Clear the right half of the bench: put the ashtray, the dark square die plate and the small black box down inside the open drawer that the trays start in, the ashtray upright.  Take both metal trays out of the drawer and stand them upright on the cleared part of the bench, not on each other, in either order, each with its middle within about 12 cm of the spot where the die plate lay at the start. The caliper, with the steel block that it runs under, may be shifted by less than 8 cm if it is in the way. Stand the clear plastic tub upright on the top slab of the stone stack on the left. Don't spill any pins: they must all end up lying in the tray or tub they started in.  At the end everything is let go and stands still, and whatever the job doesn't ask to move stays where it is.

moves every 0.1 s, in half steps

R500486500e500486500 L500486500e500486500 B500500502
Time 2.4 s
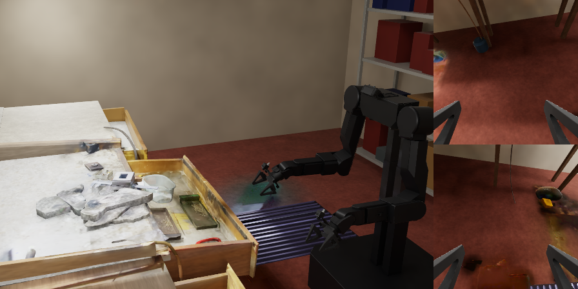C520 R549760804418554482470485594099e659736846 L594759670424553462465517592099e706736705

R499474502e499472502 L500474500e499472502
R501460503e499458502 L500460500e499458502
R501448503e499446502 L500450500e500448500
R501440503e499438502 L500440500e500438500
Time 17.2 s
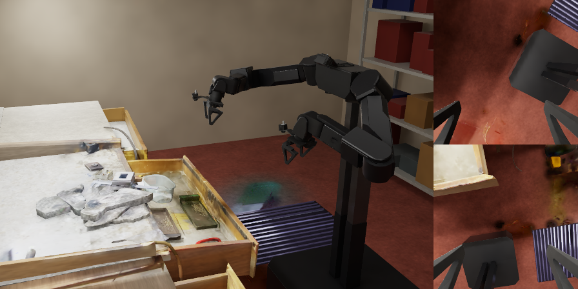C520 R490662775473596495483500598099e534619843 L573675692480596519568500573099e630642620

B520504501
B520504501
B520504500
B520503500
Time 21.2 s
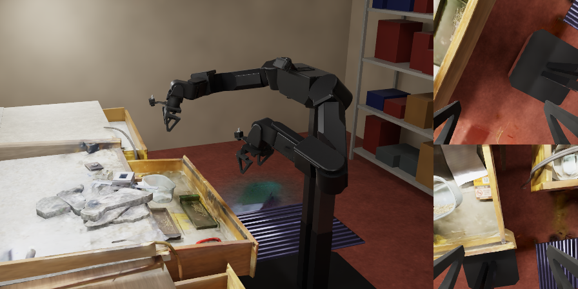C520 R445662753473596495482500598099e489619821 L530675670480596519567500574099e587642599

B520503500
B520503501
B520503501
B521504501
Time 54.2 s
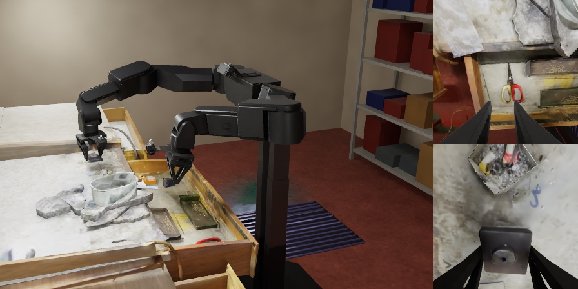C520 R379674694498600504417501444052e423595739 L467652590481598494472500596027e545589567

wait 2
R514488497
R532480495499502502490
R574488509501500503490
R609508522502500501490
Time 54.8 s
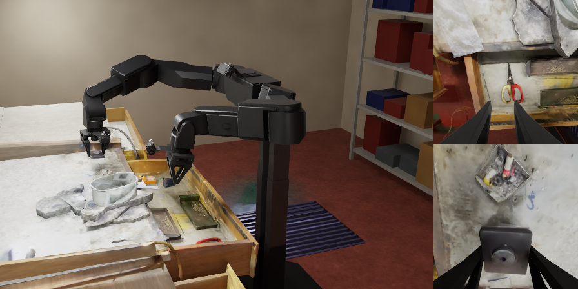C520 R383670692495600500414495450052e424591744 L467652590481598494472500596027e545589567

R647530535503496497490
R663540534501496496490e504516602
R670540530501496496490e505532594
R672540525494500493490
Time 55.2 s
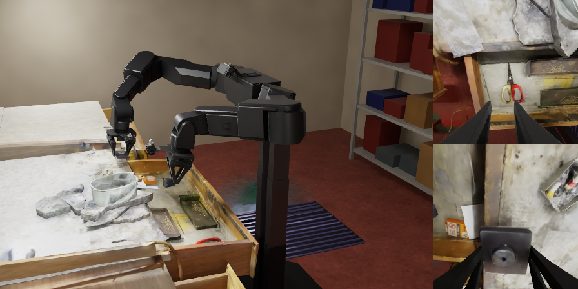C520 R408674699489599500411490456052e425591765 L467652590481598494472500596027e545589567

R675558528497498492490
R672560531498498495490
R661572533500500496490
R656584535500500496490
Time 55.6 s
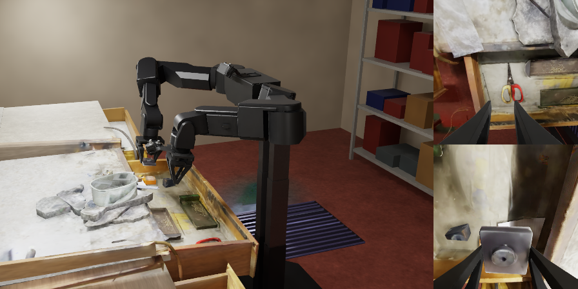C520 R430682702486599497409486462052e425598773 L467652590481598494473500596027e545589567

R642606537501500492490e495616502
R630618534502500490490e501634498
R594624527502504490490
R568616519503502493490
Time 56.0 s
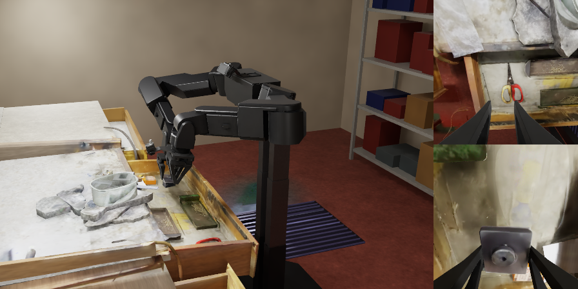C520 R451704708486599495407485466052e426621773 L467652590481598494473500596027e545589567

R538590512504500495490
R524570505504500495490e513566499
R513550505e514554508
R514544503502502494490
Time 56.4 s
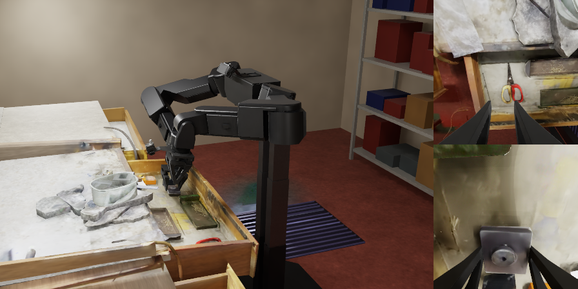C520 R453715708487599496407486465052e427631772 L467652590481598494473500596027e545589567

R509526504
R507514503
R514510503
R516510502
